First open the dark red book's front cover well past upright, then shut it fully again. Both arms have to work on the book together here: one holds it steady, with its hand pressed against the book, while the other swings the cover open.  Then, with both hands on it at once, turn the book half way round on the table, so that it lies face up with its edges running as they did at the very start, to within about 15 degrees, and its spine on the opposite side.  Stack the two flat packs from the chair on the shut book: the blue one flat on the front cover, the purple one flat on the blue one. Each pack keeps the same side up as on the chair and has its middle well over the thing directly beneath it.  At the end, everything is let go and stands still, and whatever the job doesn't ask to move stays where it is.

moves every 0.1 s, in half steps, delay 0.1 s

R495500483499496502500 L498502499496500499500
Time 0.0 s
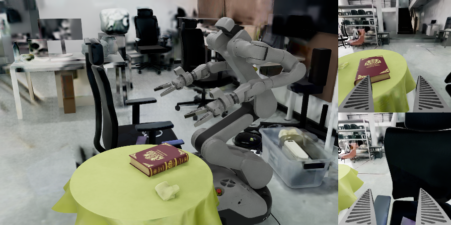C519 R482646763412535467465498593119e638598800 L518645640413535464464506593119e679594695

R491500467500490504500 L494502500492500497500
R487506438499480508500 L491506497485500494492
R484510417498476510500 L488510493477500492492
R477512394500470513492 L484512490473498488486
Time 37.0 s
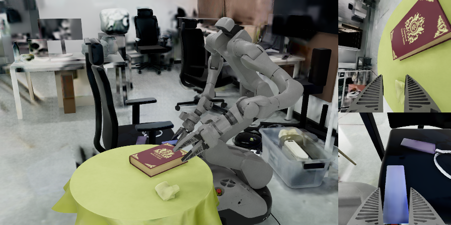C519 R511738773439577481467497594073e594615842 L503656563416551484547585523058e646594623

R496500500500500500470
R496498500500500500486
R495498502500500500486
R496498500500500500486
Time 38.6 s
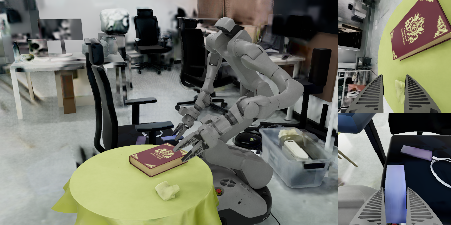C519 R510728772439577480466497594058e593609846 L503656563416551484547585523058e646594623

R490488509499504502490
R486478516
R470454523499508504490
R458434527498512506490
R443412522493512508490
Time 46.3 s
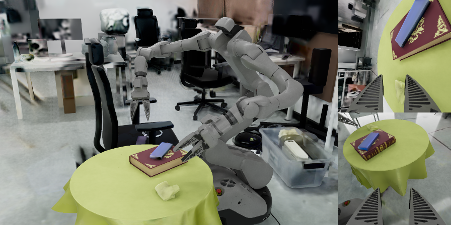C519 R457659683501579438400505504078e493593804 L503656563416551484547585523058e646594623

R469538631499496497500
R471540632
R473540631500496500500e549508576
R475542631500496500500e551512565
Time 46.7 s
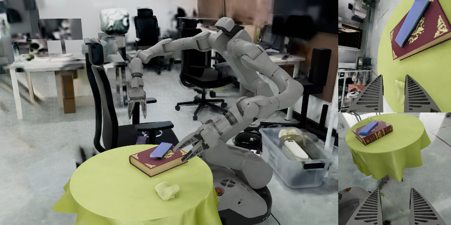C519 R452665705503578438400505501079e500592819 L503656563416551484547585523058e646594623

R481550632500496496500
R481550632501496496500
R480550629500496500505
R484552626500496500505
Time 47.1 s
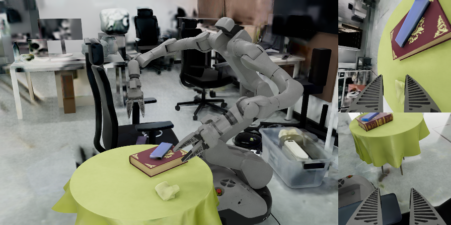C519 R447675733507578438400505496080e509593830 L503656563416551484547585523058e646594623

R487562627
R491564624502498501500
R499574619504500501500
R503580614503504503500e533530514
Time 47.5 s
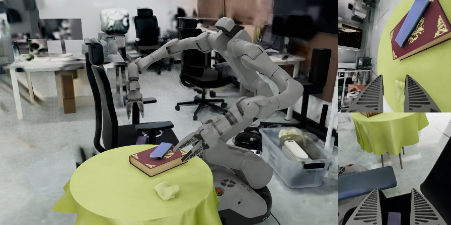C519 R444685754507578438400505494082e514595835 L503656563416551484547585523058e646594623

R511590609503506503500e538534514
R528610608504508500500
R531614596504512501500
R527612582503516503500
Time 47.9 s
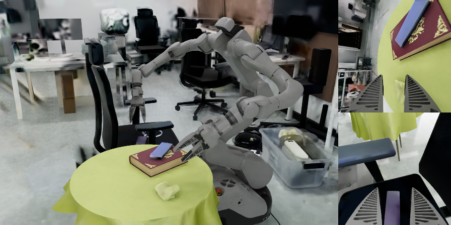C519 R446702775502580440400501498082e520600837 L503656563416551484547585523058e646594623

R527600565503516503500
R524588551503514503500
R515562535503510503500
R509542522501508503500
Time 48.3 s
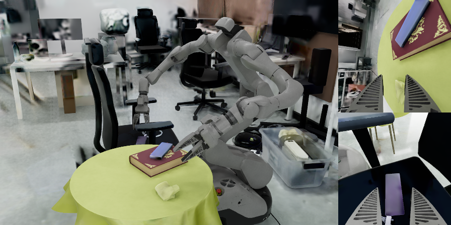C519 R449720787494581442400498508082e525606838 L503656563416551484547585523058e646594622

R503518510
R503508503
hold
hold
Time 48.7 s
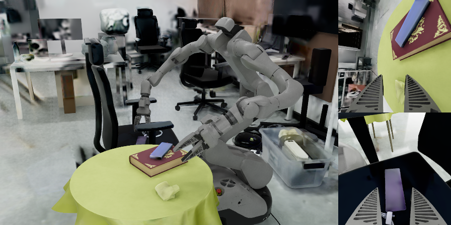C519 R450724789491581442401497510082e526607837 L503656563416551484547585523058e646594622

hold
hold
R504512489
R505524476
R507544470
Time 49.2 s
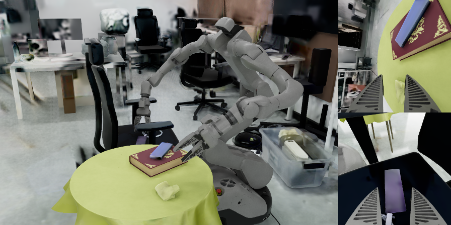C519 R450725788491581442401497511082e526609836 L503656563416551484547585523058e646594622

R507558470501498498500
R506554479
R504546484
R501532498
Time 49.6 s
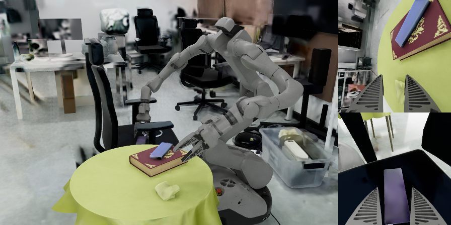C519 R450734784491581442401497511082e525616829 L503656563416551484547585523058e646594622

R501518503500500500500
R500508504502500501467
R501502503502500501467
R501502503501500498483
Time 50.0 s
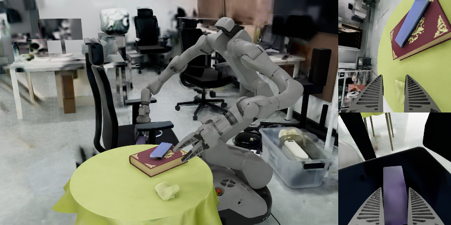C519 R450737783491581442401497510063e524620825 L503656563416551484547585523058e646594622

R502502505501500498490
R501502503500500500490
R501502503502500501490
R500494500
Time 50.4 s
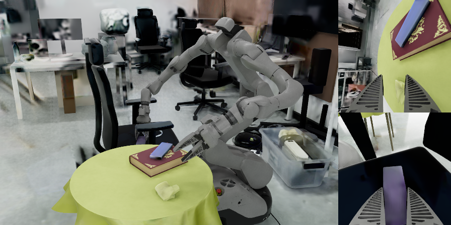C519 R450737784492581442401497510060e524619825 L503656563416551484547585523058e646594622

R501486498
R498470499
R496458499
R495458502
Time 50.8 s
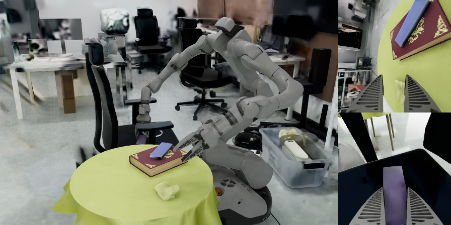C519 R451734783492581442401497510060e525615830 L503656563416551484547585523058e646594622

R495462502
R493478502
R491488501
R492494497
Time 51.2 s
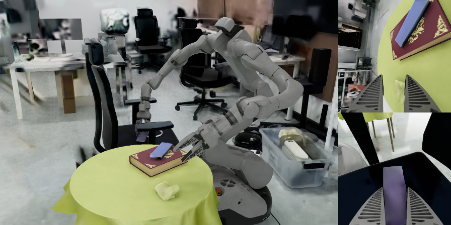C519 R451729783492582443401497510060e526610835 L503656563416551484547585523058e646594622

R492494497
R492494497
R492494497
R492496497
R496498499
hold
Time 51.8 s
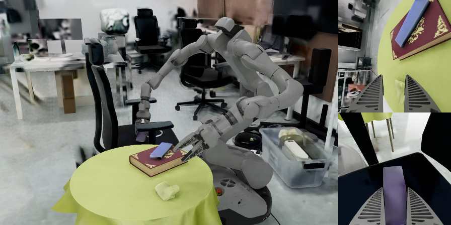C519 R451728783492582443401497510060e525610835 L503656563416551484547585523058e646594622

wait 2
R489484500498502499490
R480466503495504496490
R467436503492506493490
R456416503491508490490
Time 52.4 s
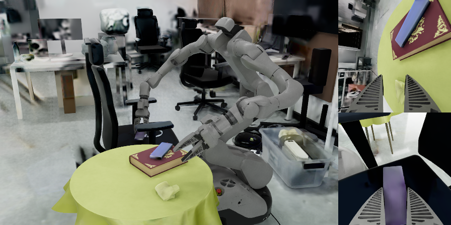C519 R448723783492580441401500512060e524609835 L503656563416551484547585523058e646594622

R449392494490510488490
R448380485487512484490
R456380463487512484490
R467388445488512485490
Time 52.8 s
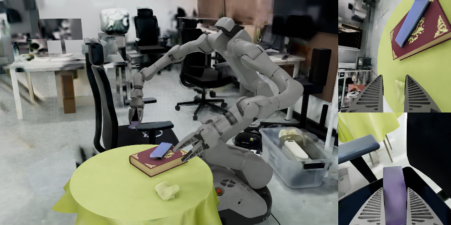C519 R439703780495575434402511519060e520604835 L503656563416551484547585523058e646594622

R486402422491510484490
R497414409493508485490e491484501
R510430393494508487490e496492500
R532458388499506487490
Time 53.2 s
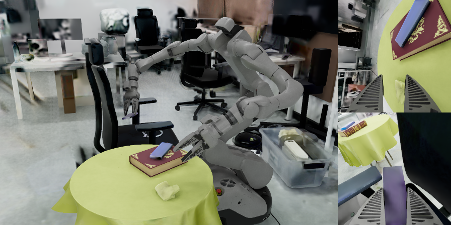C519 R435682763497571429406521525060e517598835 L503656563416551484547585523058e646594622

R542470379500504489490
R535462370500504494490
R543468367
R545470365503500497490e478530462
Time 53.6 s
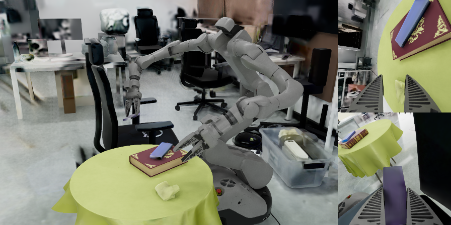C519 R441675739498571429408527530060e514598833 L503656563416551484547585523058e646594622

R545474365505500498490e472538449
R562490365506500496490
R560484366507498498490
R549470367506498500490
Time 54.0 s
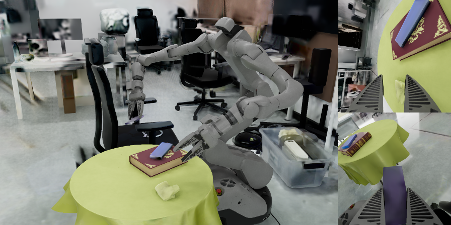C519 R449671714497573432409527533060e509604823 L503656563416551484547585523058e646594622

R548470369508496501490
R548470370508496501490
R548468370508496503490
R547468372509496503490
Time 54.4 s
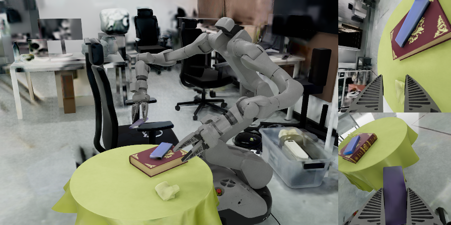C519 R457666689497578437409524534060e501608804 L503656563416551484547585523058e646594622

R549468373509494503490
R549468373509494503490
R555472373509496505490e487468378
R556472371508496507490e492456382
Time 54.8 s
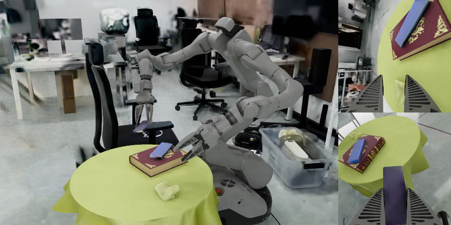C519 R466661666496582443408519534060e498608778 L503656563416551484547585523058e646594622

R543466371507500509490
R546468368505500508490
R558476366503500510490
R559478368502500511490e536448392
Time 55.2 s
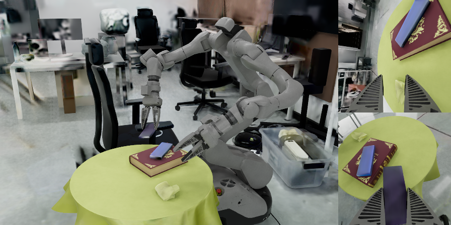C519 R475656642492585448407512535060e499601755 L503656563416551484547585523058e646594622

R562484372500502511490e544450399
R553478373497504514490
R552490383498504516490
R550500393498506516490
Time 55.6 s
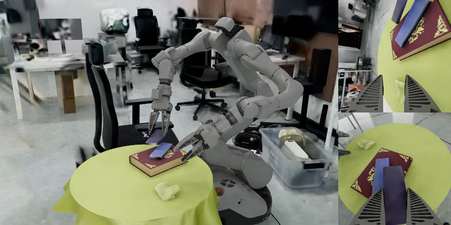C519 R486655618484585449407505537059e509593736 L503656563416551484547585523058e646594622

R535508415497506514490
R523514436496504511490
R506518466497504508490
R500520483
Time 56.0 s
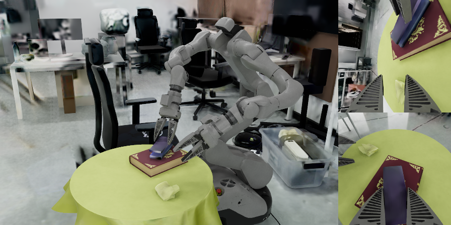C519 R492657603475582449409497541059e522589724 L503656563416551484547585523058e646594622

R498520493
R500510496
R498500495
hold
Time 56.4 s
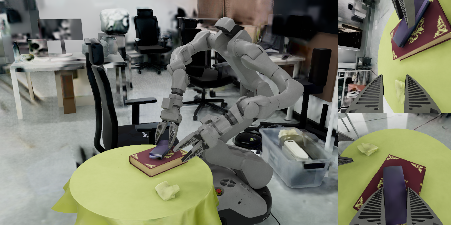C519 R492660602474582449409497542059e523589723 L503656563416551484547585523058e646594622

hold
hold
hold
hold
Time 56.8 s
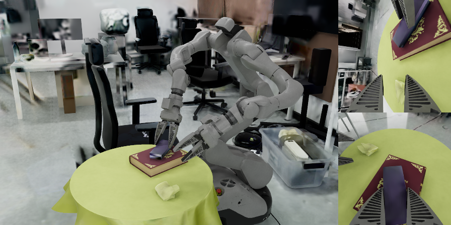C519 R492660602474582448409497542059e522588723 L503656563416551484547585523058e646594622

hold
hold
hold
hold
R500500500501502498522
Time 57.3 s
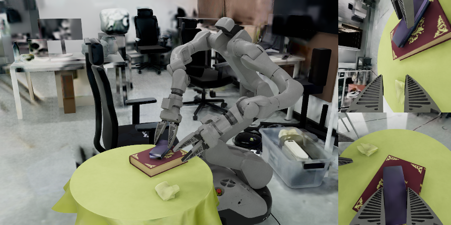C519 R492660602473581448409496542059e522588723 L503656563416551484547585523058e646594622

R502500501501502498522
R498500499500500500516
hold
hold
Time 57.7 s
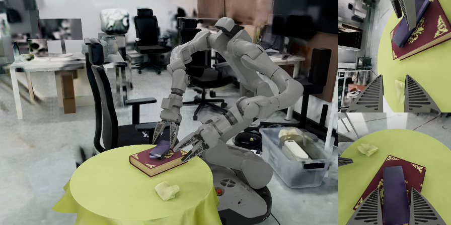C519 R492660602474581448409497542079e522588724 L503656563416551484547585523058e646594622

hold
hold
R498494506
R495486509
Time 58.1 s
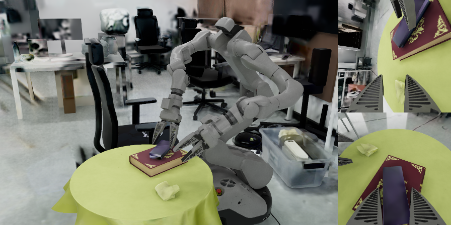C519 R492660602473581448409497542079e521588724 L503656563416551484547585523058e646594622

R498468523500502500500
R506456536
R517448553
R522444563502500501500
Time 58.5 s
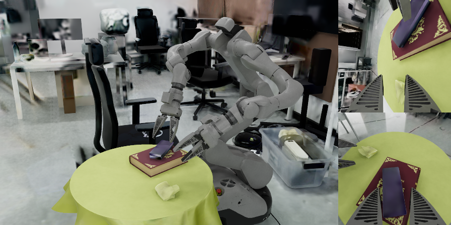C519 R492652607472581449410497543079e515588728 L503656563416551484547585523058e646594622

R524452556
R526460546
R529474532e446446538
R510466519497500501500
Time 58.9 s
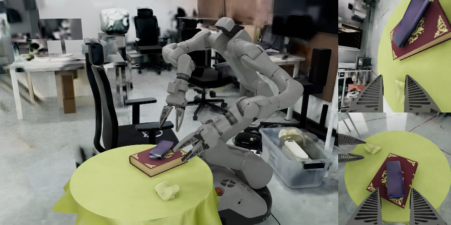C519 R499645617474582450410497542079e506587736 L503656563416551484547585523058e646594622

R506478507
R500494504
hold
hold
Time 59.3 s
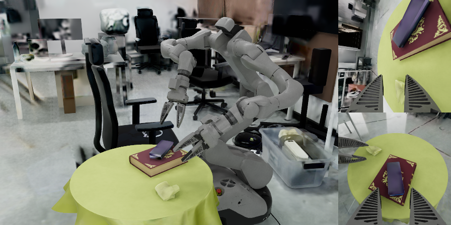C519 R500641618473582449409497542079e502582738 L503656563416551484547585523058e646594622

hold
hold
hold
hold
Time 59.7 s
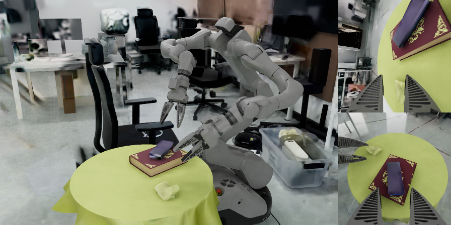C519 R500641619474582449409497542079e502582738 L503656563416551484547585523058e646594622

hold
hold
hold
hold
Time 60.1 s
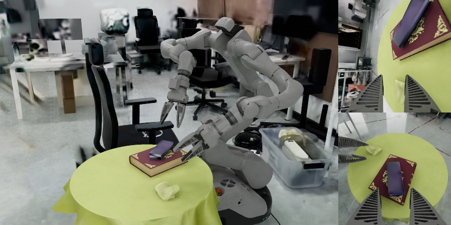C519 R500641619474582449409497542079e502582739 L503656563416551484547585523058e646594622

hold
hold
hold
hold
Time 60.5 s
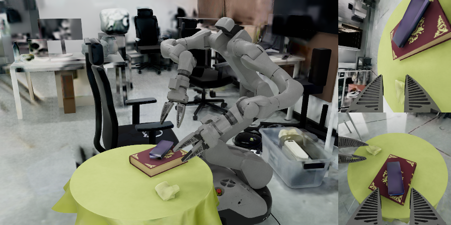C519 R500641619474582449409497542079e502582739 L503656563416551484547585523058e646594622

done
